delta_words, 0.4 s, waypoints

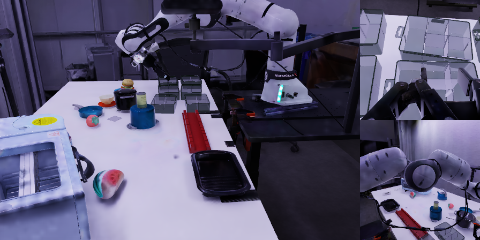R -67 424 1644, 75 66 5, 10 -4 -99, 48. Camera 534, 0 38 92, 100 0 0

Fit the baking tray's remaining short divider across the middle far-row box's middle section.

R left 1 down 5 tipaway 0 close 13
